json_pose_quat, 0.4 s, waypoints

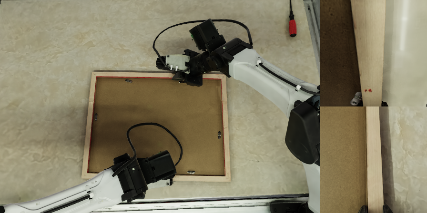R 431 -51 25, 5 58 -81, 100 -7 2, 18. L 120 85 24, -1 6 -100, -100 7 1, 16. Camera 141 9 758, 25 -1 -97, -4 -100 0
{"right": {"position": [0.431, -0.051, 0.025], "rotation": [0.202, -0.693, -0.653, -0.229], "gripper": 0.018}, "left": {"position": [0.120, 0.085, 0.024], "rotation": [0.016, -0.681, 0.732, 0.024], "gripper": 0.016}}

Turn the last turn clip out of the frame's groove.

{"right": {"position": [0.418, -0.067, 0.003], "rotation": [0.190, -0.712, -0.650, -0.183], "gripper": 0.017}, "left": {"position": [0.121, 0.039, 0.026], "rotation": [-0.012, -0.678, 0.735, -0.022], "gripper": 0.017}}
